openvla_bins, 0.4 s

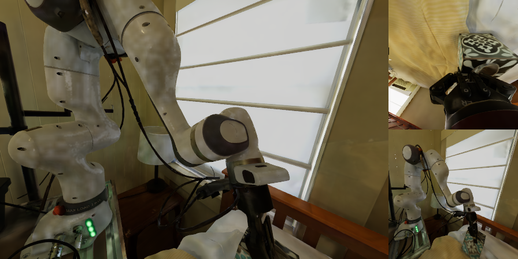R 145 280 234, 12 94 -31, 58 19 79, 19. Camera 450, 8 -97 -22

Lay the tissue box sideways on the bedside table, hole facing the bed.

128 74 121 128 128 128 0
